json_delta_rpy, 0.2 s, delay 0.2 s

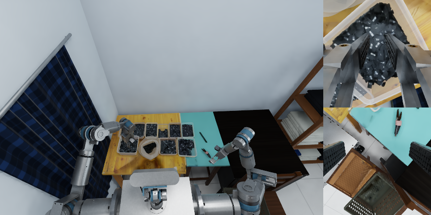R 343 -393 251, 23 7 -97, 62 -78 9, 92. L 542 227 82, 0 0 -100, -77 64 0, 26. Camera -129 -25 1336, 66 -1 -75, -4 -100 -1

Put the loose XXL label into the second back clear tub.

{"left": {"position": {"x": -0.6, "y": -0.6, "z": -1.5}, "grip": 0.27}}
